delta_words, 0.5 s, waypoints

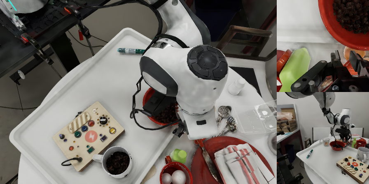R 147 597 179, 9 100 -3, 60 -3 80, 22. Camera 659, -1 89 46, 100 1 0

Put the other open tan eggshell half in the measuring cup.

R right 12 down 9 away 4 tipaway 1 cw 2 tipright 1 close 1
